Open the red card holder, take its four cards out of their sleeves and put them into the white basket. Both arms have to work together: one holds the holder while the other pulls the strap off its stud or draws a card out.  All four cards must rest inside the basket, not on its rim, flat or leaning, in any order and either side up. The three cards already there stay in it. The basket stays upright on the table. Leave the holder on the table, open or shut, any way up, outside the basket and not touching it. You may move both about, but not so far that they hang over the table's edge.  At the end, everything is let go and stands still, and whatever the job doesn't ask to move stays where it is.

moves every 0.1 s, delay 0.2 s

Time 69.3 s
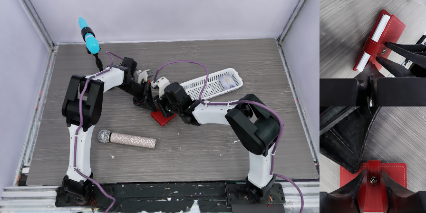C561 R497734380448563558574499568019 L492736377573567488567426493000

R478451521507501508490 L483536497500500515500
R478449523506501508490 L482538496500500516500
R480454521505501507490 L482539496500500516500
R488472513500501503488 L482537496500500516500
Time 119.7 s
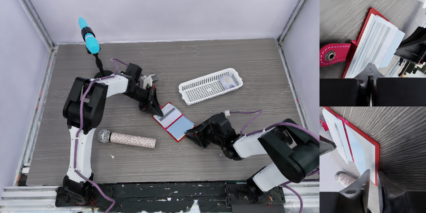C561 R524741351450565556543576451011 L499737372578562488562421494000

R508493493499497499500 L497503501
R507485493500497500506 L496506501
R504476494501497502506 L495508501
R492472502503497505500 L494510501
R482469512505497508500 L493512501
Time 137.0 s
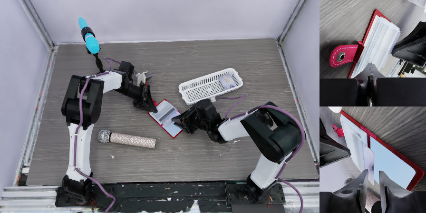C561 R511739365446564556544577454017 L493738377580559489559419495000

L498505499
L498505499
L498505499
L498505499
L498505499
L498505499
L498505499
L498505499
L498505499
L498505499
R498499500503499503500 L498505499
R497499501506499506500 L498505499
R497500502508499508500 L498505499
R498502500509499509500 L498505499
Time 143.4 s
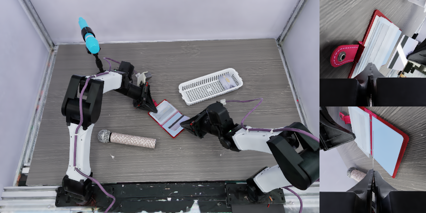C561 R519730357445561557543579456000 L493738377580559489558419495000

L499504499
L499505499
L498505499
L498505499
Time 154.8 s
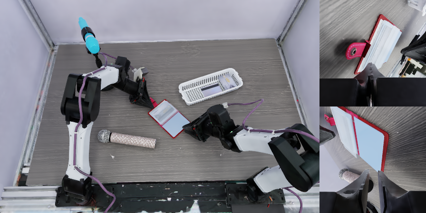C561 R522734354449568553547574451013 L489736381578561489561421495000

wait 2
R500504500 L500501501
R500509500 L500502501
R499513500 L500504501
R500516500 L500504501
R501517498 L500505500
R501515498 L500507501
R502515497 L500508501
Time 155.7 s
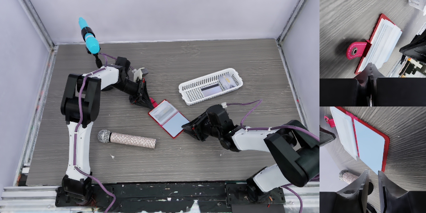C561 R521736355448567553546574451013 L489737381578561489561421495000

R501515497 L500507501
R500515497 L500507501
R501513496 L500507501
R502511496 L500506502
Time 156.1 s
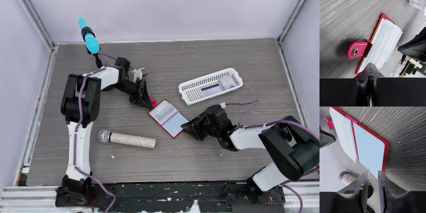C561 R520737357448566554546575452013 L489737381578561489561421495000

R503508497 L500506502
R503508496 L500506501
R503508496 L500506501
R503508496 L500505500
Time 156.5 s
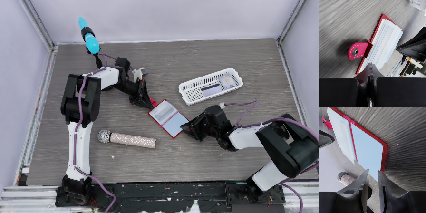C561 R520738357448566554546575452013 L489737381578561490561421495000

R503508496 L499505500
R503507496 L499505499
R503506496 L499503500
R503504497
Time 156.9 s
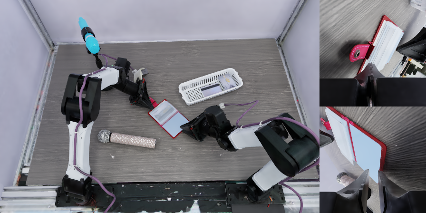C561 R520739357448567554546574452013 L489738381578561489561421495000

R501502498
hold
hold
hold
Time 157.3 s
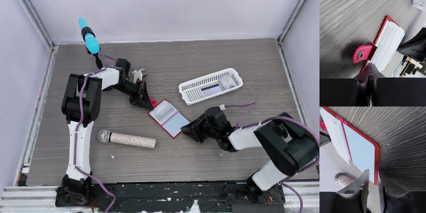C561 R520740356449568553547574451013 L489739381578561489561421495000

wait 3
L501497500
L501496500
L502496499
L503496499
L504497497
L505497496
L506497494
L506497493
L507496493
L508495493
L509493493
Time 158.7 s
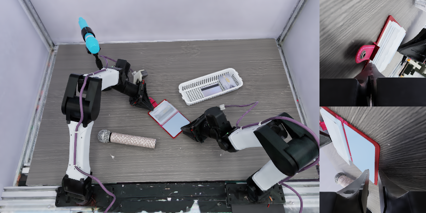C561 R520740356449568553547574451013 L488740380578561489561421497000

L510492492503502500500
L510492493503502500500
L509492493503502500500
L508492493503502500500
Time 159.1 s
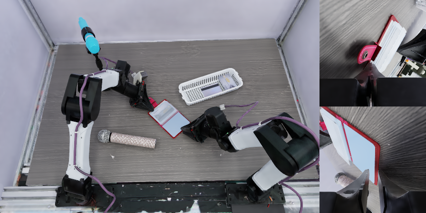C561 R520740356449568553547574451013 L489740380579561490561421499000

L507492494503502501500
L507492494503502501500
L507492494502502501500
L506492495502502501500
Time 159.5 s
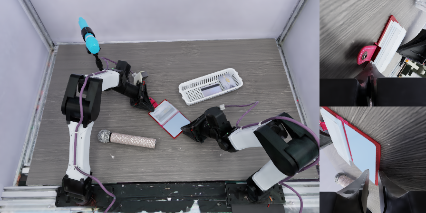C561 R520740356449568553547574451013 L489740379579561490561421499000

L505493496
L502497497
hold
L497501501
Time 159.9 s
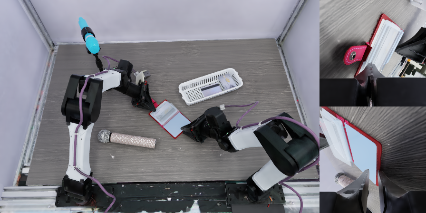C561 R520740356449568553547574451013 L492738378579561489561421495000

L496501502
L496501503
L496501503
L497501502
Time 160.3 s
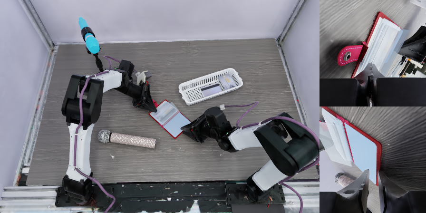C561 R520740356449568553547574451013 L492738377578561489561421495000

L499501501
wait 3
L500498500500499500500
L501494500500498500500
L504494497
L507493495
L510493493
L512493496503499499500
L515493495503500499500
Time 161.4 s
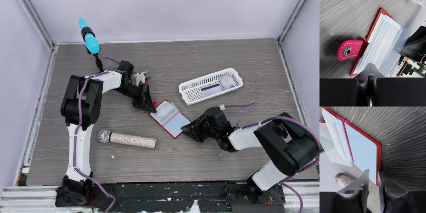C561 R520740356449568553547574451013 L492737376578562489562421499000

L517493494504501499500
L520491494504501496500
L523490492503500493500
L525487492503500490500
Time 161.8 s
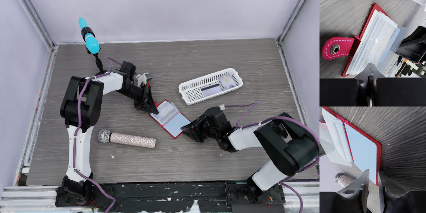C561 R520740356449568553547574451013 L494736374578562489562422500000

L527483492502500488500
L529481491503501487500
L529480490503502486500
L530484488503502487500
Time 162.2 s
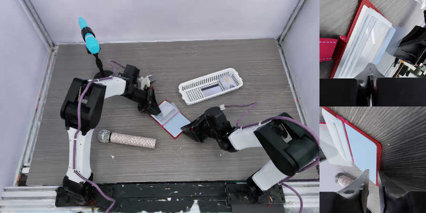C561 R520740356449568553547574451013 L499736371580559490560420501000

L530487488503502488500
L528494488503502490500
L526497488503502492500
L523501488504502493500
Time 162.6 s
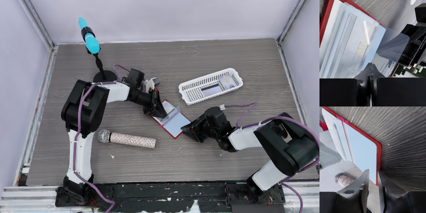C561 R520740356449568553547574451013 L505735367584554491554416502000

L521505489504502494500
L512491497504502495500
L505475505504502496500
L489472515504501499500
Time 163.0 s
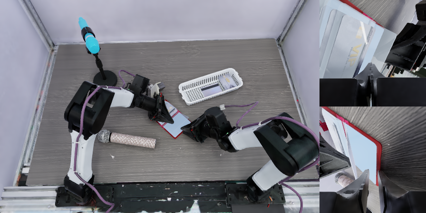C561 R520740356449568553547574451013 L510737363585551490552415502000

L477470523505501502500
L475475524506502502500
L468487524505503505500
L468498519504504506500
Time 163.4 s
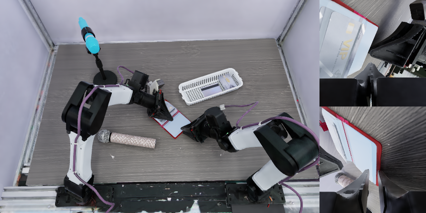C561 R520740356449568553547574451013 L508731366584553491553415502000

L471503516503504507500
L474512515502504506500
L478520512501504506500
L482524510500504505500
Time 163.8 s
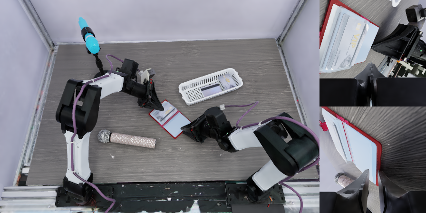C561 R520740356449568553547574451013 L499727374582557493557418499000

L485522508500504504500
L488517509501503502500
L490514509502503502500
L492513508502502501500
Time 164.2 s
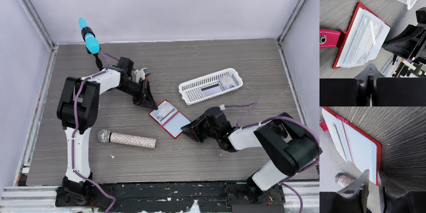C561 R520740356449568553547574451013 L493730376579560491560420499000

L495514507502502501500
L497516506
L498518506
L499517506
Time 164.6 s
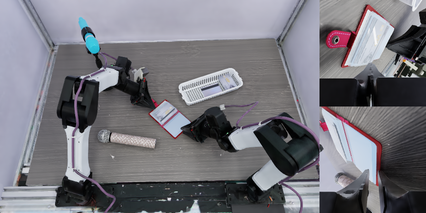C561 R520740356449568553547574451013 L491732378579561491561421499000

L499514506
L499512506502502500500
L499510507503502500500
L499510507503502500500
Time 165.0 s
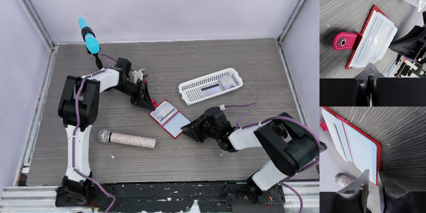C561 R520740356449568553547574451013 L491734377578561490562421500000

L499509506502502500500
L499508505
L500505503
hold
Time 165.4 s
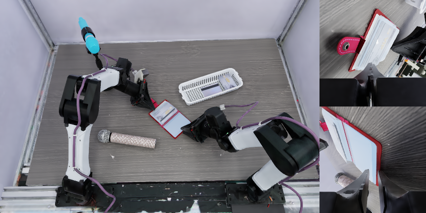C561 R520740356449568553547574451013 L490735379578562490562421498000

hold
hold
hold
hold
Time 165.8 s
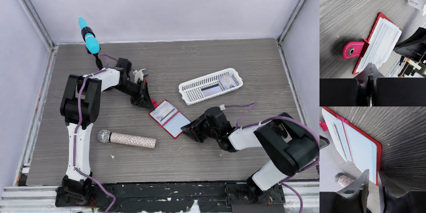C561 R520740356449568553547574451013 L490736379578562490562421496000

L501502499
L501504498
L502506497
L503508496
L504508495
L504508493
L504508491
L504508489
L505506489
